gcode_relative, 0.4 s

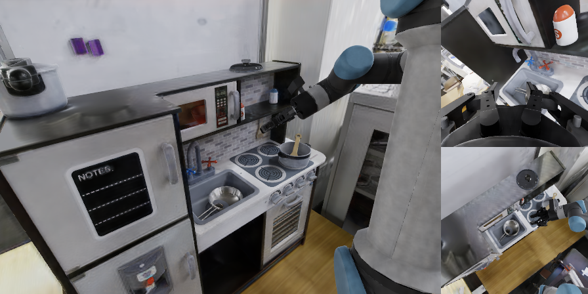R 533 -117 224, 41 79 -45, 63 -61 -49, 46. Camera 104 381 514, 71 -52 -48, -61 -79 -5

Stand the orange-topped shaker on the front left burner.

G91 G1 X55.5 Y-35.2 Z9.9 A0.5 B-22.4 C7.4 S45.8
